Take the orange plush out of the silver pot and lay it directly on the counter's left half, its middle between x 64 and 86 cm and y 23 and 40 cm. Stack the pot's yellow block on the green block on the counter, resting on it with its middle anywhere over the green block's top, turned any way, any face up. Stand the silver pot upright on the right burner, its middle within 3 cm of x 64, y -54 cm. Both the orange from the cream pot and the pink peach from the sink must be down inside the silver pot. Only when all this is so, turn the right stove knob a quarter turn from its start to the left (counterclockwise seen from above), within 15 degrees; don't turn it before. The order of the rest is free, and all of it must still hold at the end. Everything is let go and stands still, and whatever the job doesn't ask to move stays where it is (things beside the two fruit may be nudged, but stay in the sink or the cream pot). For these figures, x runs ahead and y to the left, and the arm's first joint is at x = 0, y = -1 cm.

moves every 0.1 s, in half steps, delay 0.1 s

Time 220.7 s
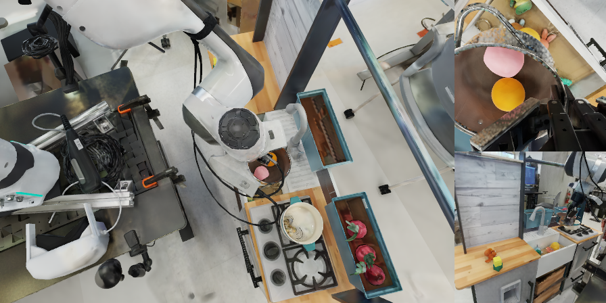C570 R514676313517597519415504553007e418541332

R558496430499496494494
R561500425497496493494
R565502416496496495494
R559506433496494495494
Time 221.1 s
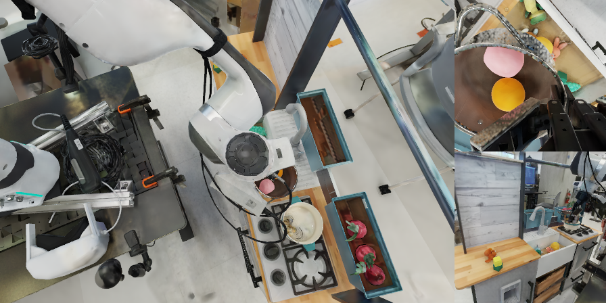C570 R517674302517596520416504554007e421542327

R559506429496494495494
R563506424496494495494
R566506414494494494494
R561506430494496494494
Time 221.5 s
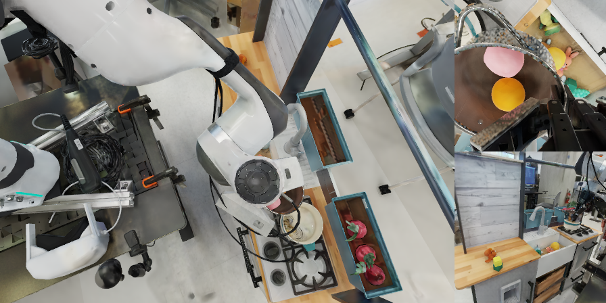C570 R521674292517596520416504554007e425544322

R560508427496496495494
R563510424495494497494
R566510414495494497494
R559510429495494497494
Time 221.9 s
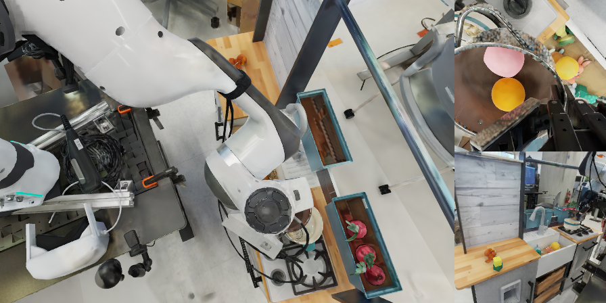C570 R525674281517596520416504554007e428547317

R560512427496494495494
R561514423496494495494
R563514415496494495494
R558514430495494497494
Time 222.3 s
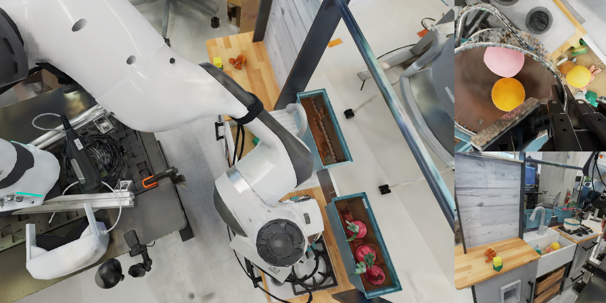C570 R529674270518596520416504555007e432551312

R559516426495494497494
R563518424495492497494
R565520416495492497494
R557520432495492497494
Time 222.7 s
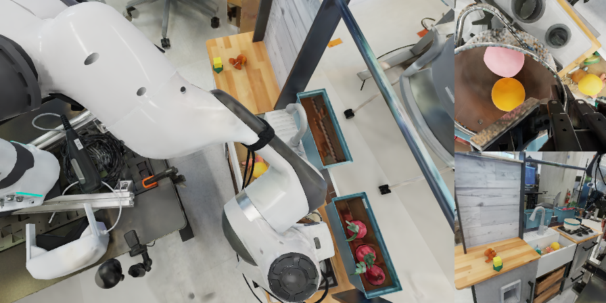C570 R533674258518596520417504555007e435556305

R558524428495494497494
R559528426496494495494
R563532419498494496494
R557530436497492498494
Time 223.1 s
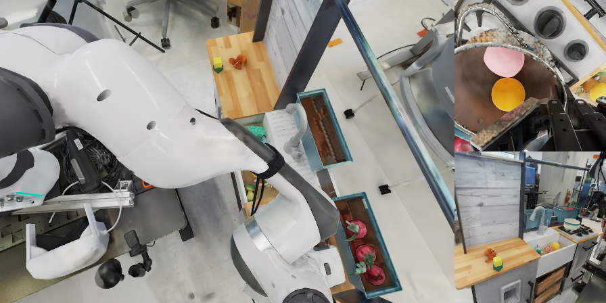C570 R537675247519596519417505555007e438562298

R557544436497494498494
R557558439497494498494
R558568442498494496494
R554582463
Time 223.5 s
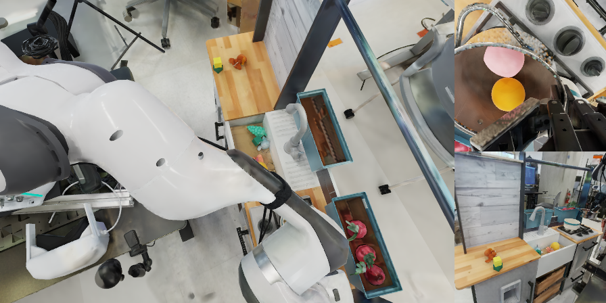C570 R540679236518597518416505554007e440571290

R550586484
R546582506
R545572519
R542556520
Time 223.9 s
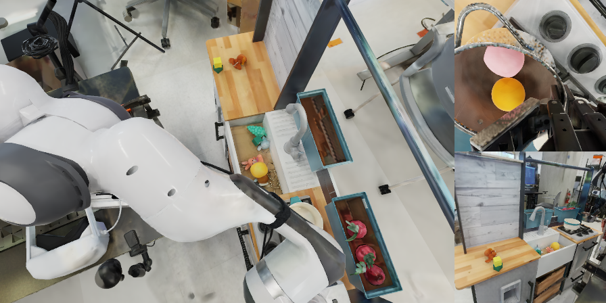C570 R542689233517597518416505553007e440580284

R540546518
R538538515
R536536514
R534536514
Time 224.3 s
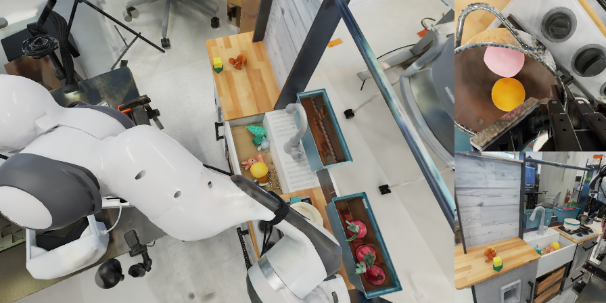C570 R543693234517597518415505553007e440585283

R534538514
R533538516
R531534515
R530528512502500494494
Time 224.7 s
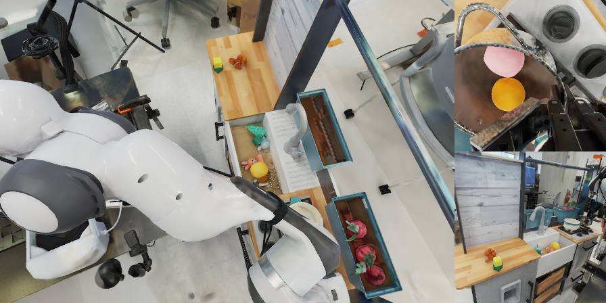C570 R544695235516597518415504553007e440587282

R529524511500500493494
R529520511500500493494
R529518511500500493494
R529518511500500493494
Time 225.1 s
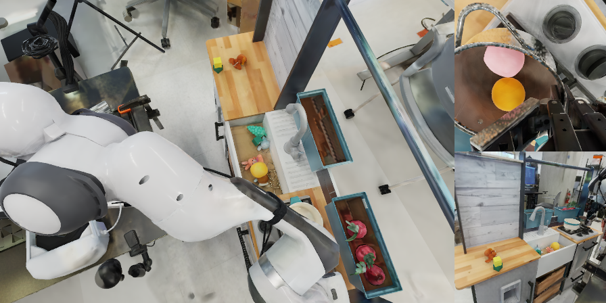C570 R544696235516597518415504553007e440589281

R527516510500500493494
R525510509499498494494
R522500507
R517492506
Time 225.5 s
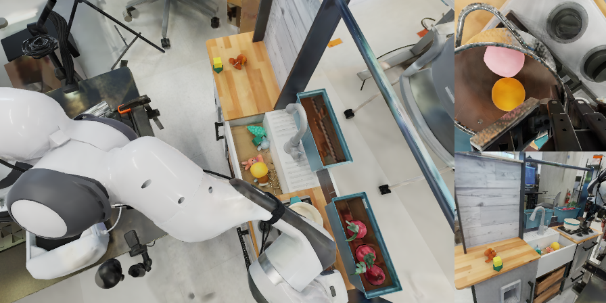C570 R546699236518597518415506553007e440592280

R510492504
R503494499
hold
R496500500
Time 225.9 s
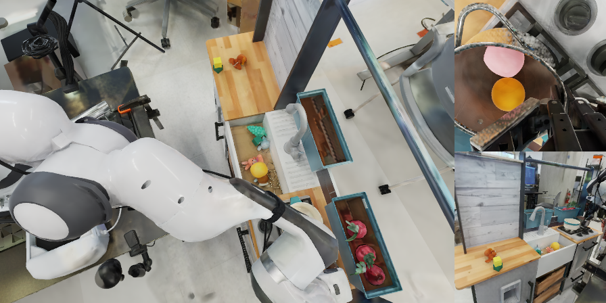C570 R548698236519596518415507553007e440593280

R496500500
R494500501
R494500501
R494500501
R494500501
R494500501
R494500501
R494500501
R492508505
R489516507
R491516506500500500522
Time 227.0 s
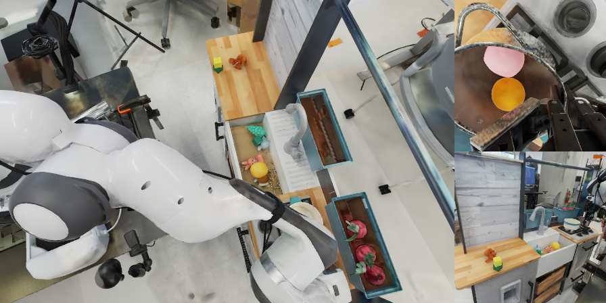C570 R547699236519596518415506553007e440593280

R494512506500500500522
R496508502500498500521
R496506502500498500512
R498506503
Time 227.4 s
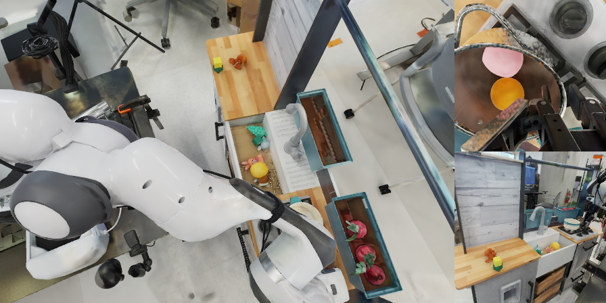C570 R547700237519596519416506554029e440593280

R498506503
R498506503
R499506502
hold
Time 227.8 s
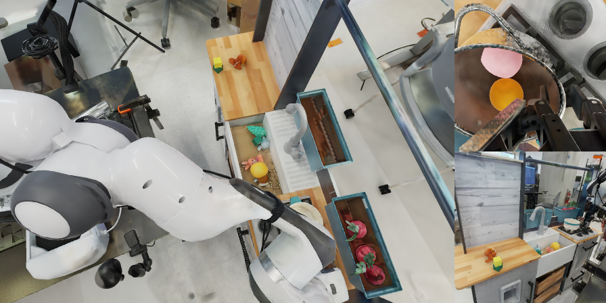C570 R547700237518597519415506553029e440593280

hold
hold
hold
R494464494
R484428488
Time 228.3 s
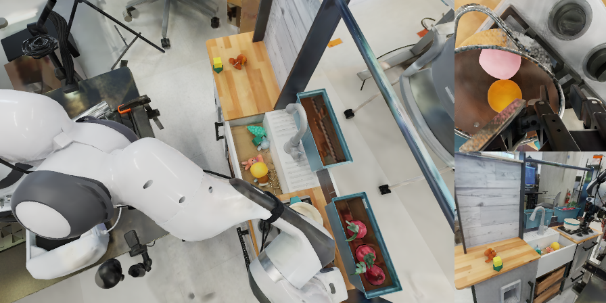C570 R546701237518597519415506552029e440591281

R481424485500516496520
R479428489503532495520
R474444496505546496518
R468462499504554498509
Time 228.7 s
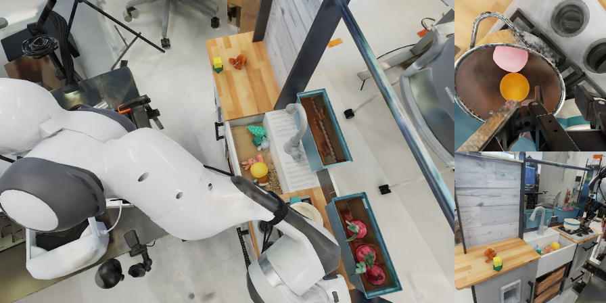C570 R546692234524596517421509560049e440585284

R463476498504558498500
R462482497504560498500
R460488496506560499500
R459488493506562499500
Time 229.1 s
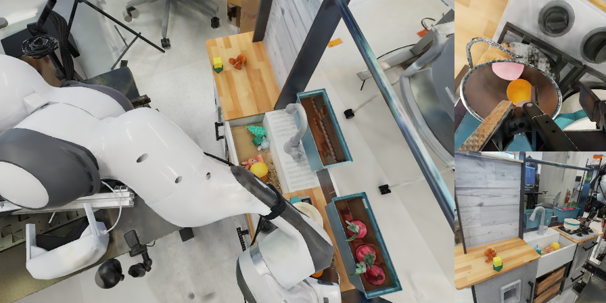C570 R543691233530595511440509579049e441578290

R462490493507562497500
R464492494505562496500
R467494496505560496500
R469496497505560496500
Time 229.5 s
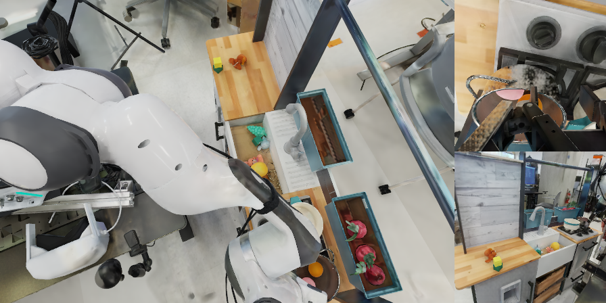C570 R539693232534594504465509593049e441575295

R473496497506560494500
R474496496506560494500
R476498497506560494500
R479500496506560494500
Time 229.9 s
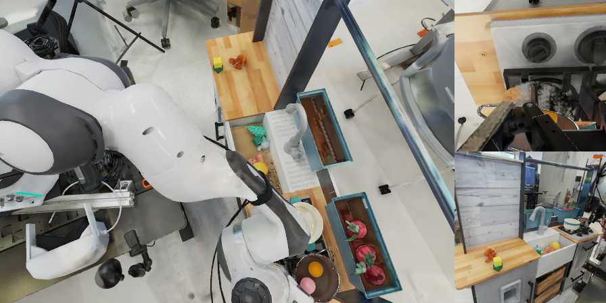C570 R536695230537593495493508599049e441575300

R482502495507560493500
R484506495507560493500
R487512494506558494500
R489516491504558493500
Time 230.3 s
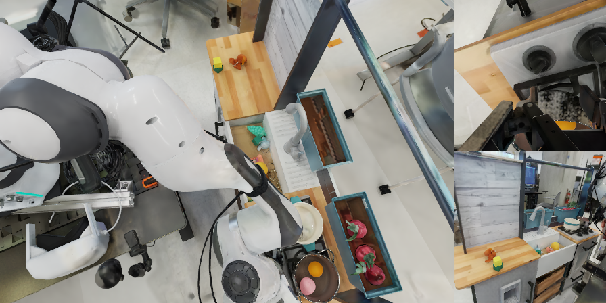C570 R533697230537592487521505598049e440575304

R494520491504560493500
R498522489503560492500
R500522488502558494500
R506520487502556494500
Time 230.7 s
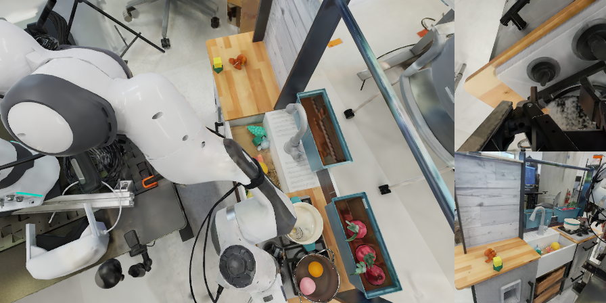C570 R531700229535591480548501587049e440579307

R515526484499540497500
R523530479497524498500
R527534477497512498500
R527532477497506498500
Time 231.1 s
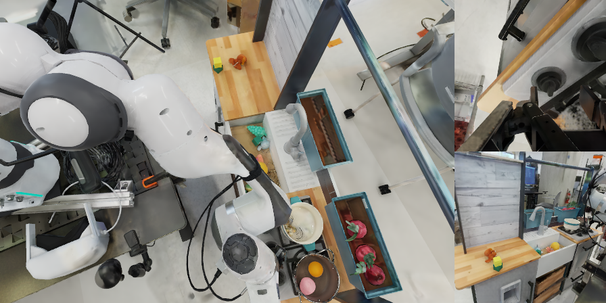C570 R531704229532591475562500579049e440584309

R526526478
R527520479
R526516481
R525516483
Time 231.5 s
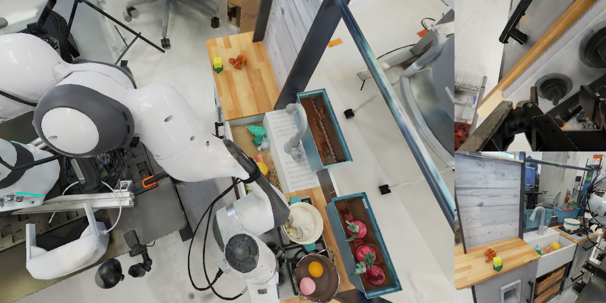C570 R532708227532591474562500578049e441588307

R524516484
R521518485
R520512487
R520508487e502514475
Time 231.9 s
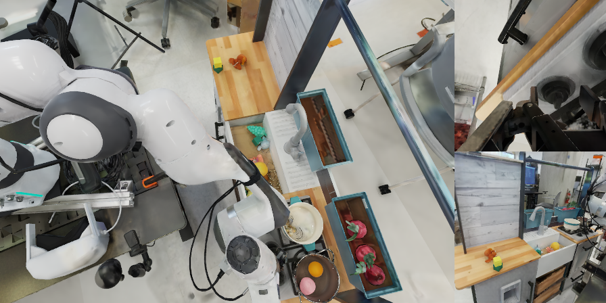C570 R532710227532591474562500578049e441591306

R519502488e502508478
R520500491
R519500493
R518500495
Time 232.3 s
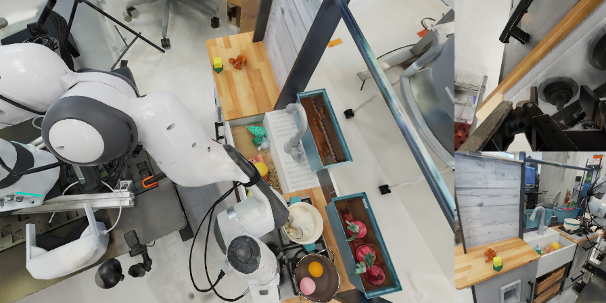C570 R533711226532591473562501578049e441592305

R515500495
R509502496
R504502498
hold
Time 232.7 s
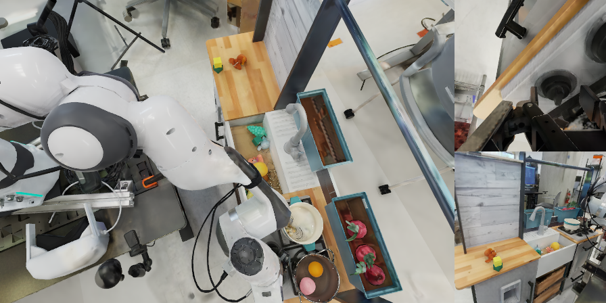C570 R535711225533591474563500578049e441592303

hold
hold
hold
hold
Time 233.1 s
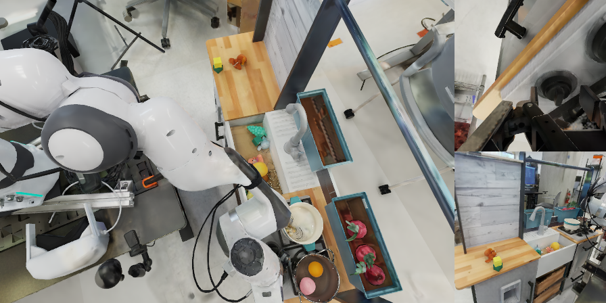C570 R535711225533591474563500578049e441592303

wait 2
R499498502499500502460
R500498500499500502460
R499498502500500500460
R499498502500500500463
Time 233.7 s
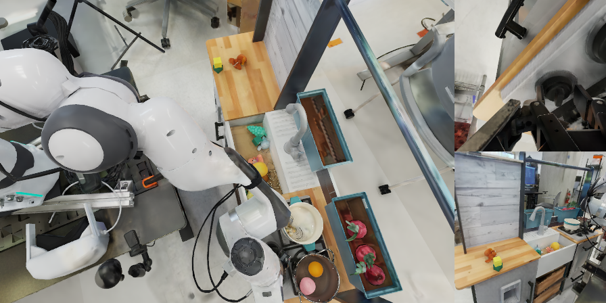C570 R535711225533591474563500578033e441592303

R500498500500500500468
R500498500500500500468
R500498500500500500468
R500498500
R500498500
R499498502
R499498502
R499498502500484500490
R499498502500468500490
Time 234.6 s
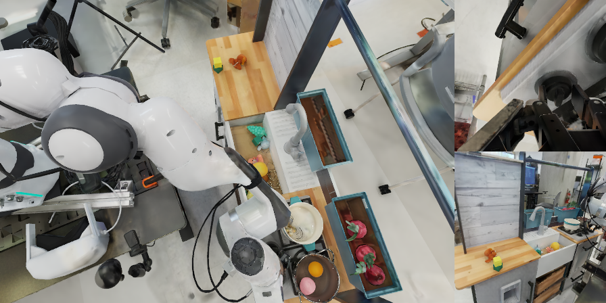C570 R535711225533591474562500578033e441592303

R499498502500452500490
R499498502502446501490
R499498502504442500490
R499498502507440500490
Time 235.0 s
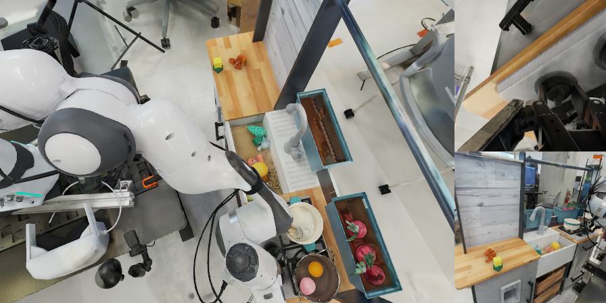C570 R535711225537591479543503590033e441590300

R499498502507440500490
R499498502507440497490
R499498502507440497490
R499498502507440497490
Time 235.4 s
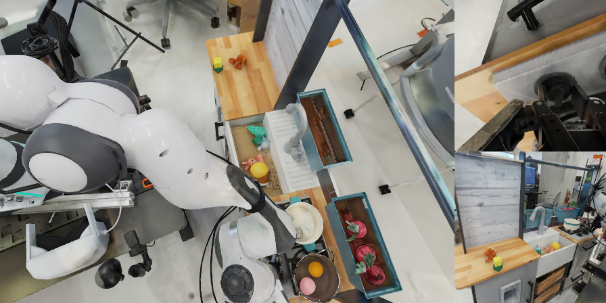C570 R535711226540591491516503599033e441587295

R499498502507442497490
R499498502507442497490
R499498502507442497490
R499498502507442497490
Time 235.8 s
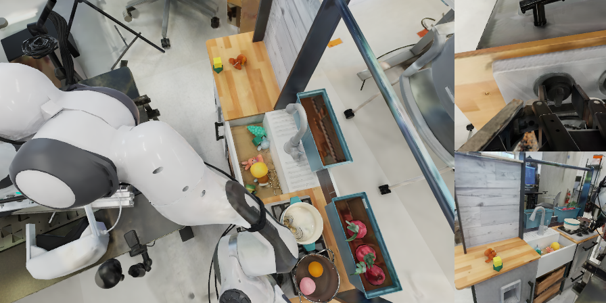C570 R534711226540592502488503599033e441586289

R499498502507442497490
R499498502507440497490
R499498502507440497490
R499500502508440498490
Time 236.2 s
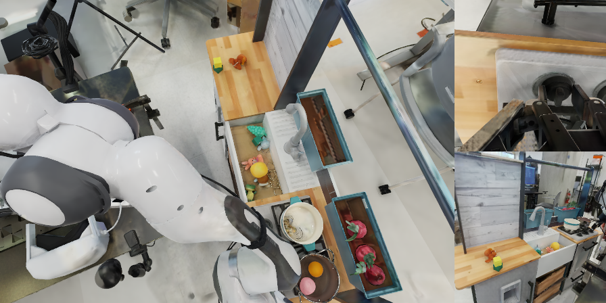C570 R534711226538592514461502592033e440586284

R499500502508440498490
R499500502507440500490
R499500502507440500490
R499500502507440500490
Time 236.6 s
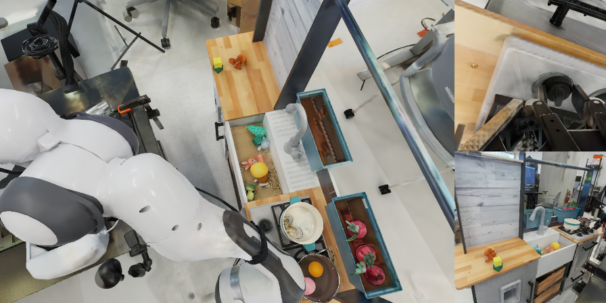C570 R534711226532592524437501578033e439589278

R499500502506456499490
R502500501506472499490
R502500501506484499490
R502500501506490499490
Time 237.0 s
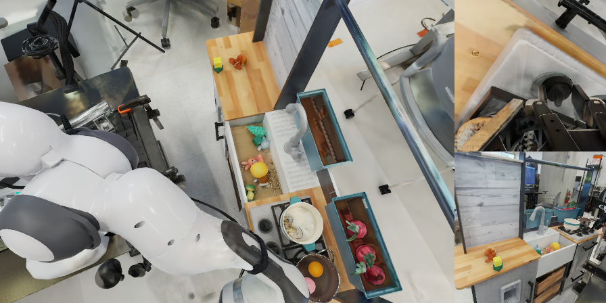C570 R533711225528592529426501567033e438592274

R502500501506492499490
R502500501506494499514
R502500501506494499513
R502500501504498498513
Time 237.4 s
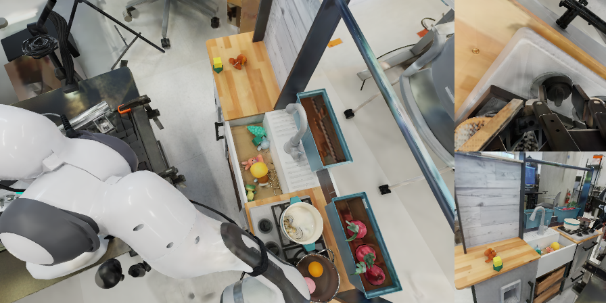C570 R533711226527591532424500565038e438593272

R503500499501498498508
hold
hold
hold
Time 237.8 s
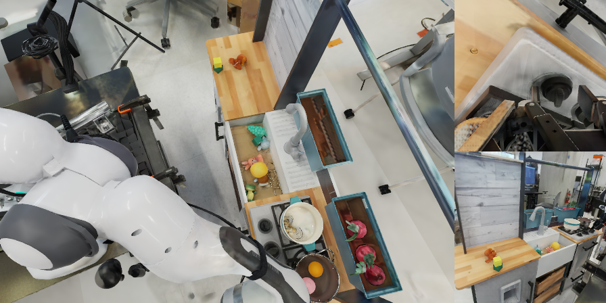C570 R534711226527591533423500564046e437594271

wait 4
R492476490
R485452483
R478430474
R470414472
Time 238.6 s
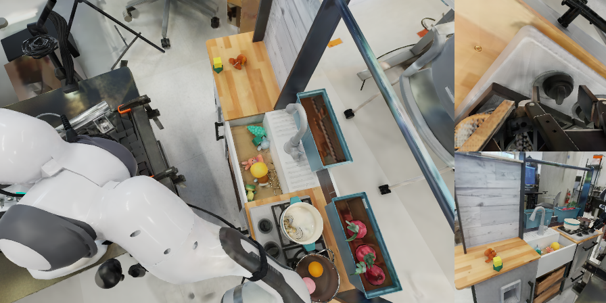C570 R534709224527591532423501563046e437592271

R472430485
R473450497
R476474508
R477488514
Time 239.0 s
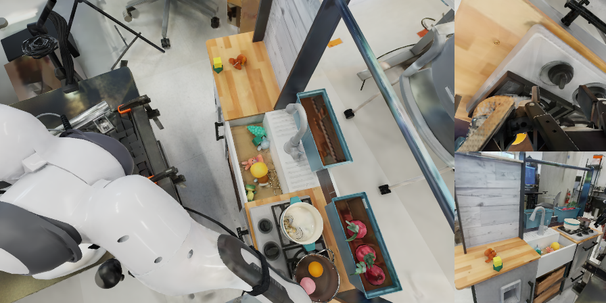C570 R533700220529590531423502564046e438586271

R479494515
R481492514
R485490512
R487490506
